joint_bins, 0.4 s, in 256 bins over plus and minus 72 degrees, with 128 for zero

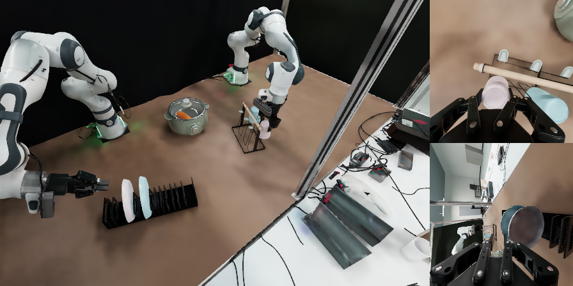R joints -13 25 -27 -106 67 88 -46, 577 -668 244, 30 84 -44, -15 -42 -90, 27. L joints -13 42 -24 -78 11 120 60, 631 150 145, -4 -12 -99, -99 10 3, 64. Camera 1164 -592 913, -56 41 -72, 59 80 0

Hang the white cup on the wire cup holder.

128 128 128 128 128 128 128 78 128 128 128 129 128 127 128 234
